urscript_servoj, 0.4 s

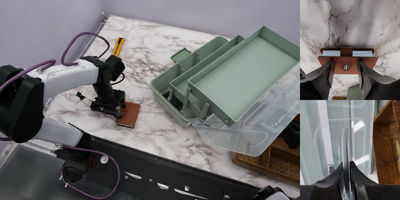R joints -42 63 17 18 -68 60, 263 -316 153, 87 46 -17, -12 -15 -98, 7. L joints -12 76 41 -55 1 -106, 190 233 35, -1 0 -100, 100 8 -1, 39. Camera -119 0 714, 49 16 -85, 30 -95 -1
servoj([-0.7316, 1.0911, 0.3047, 0.3110, -1.1844, 1.0517]) # right
rq_move(232) # right
servoj([-0.2164, 1.3257, 0.7167, -0.9612, 0.0113, -1.8541]) # left
rq_move(134) # left

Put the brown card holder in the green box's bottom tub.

rq_move(255) # right
servoj([-0.2213, 1.3372, 0.7152, -0.9506, 0.0137, -1.8522]) # left
rq_move(206) # left
